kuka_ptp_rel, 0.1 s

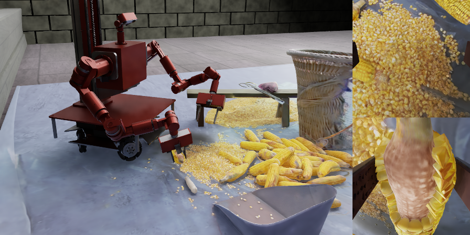R joints 145 -70 -134 -66 66 90 85, 421 -192 100, 2 39 -92, -81 -53 -24, 60. L joints -127 -95 115 -78 -52 89 54, 488 85 225, -1 -72 -69, -100 0 1, 94. Camera 947 -1677 904, -32 88 -34, 94 34 0

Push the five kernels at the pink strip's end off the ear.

R: PTP_REL {A1 0.68, A2 -3.62, A3 -0.17, A4 2.83, A5 -3.09, A6 -2.05, A7 5.76}
R: GRIP(18.9)
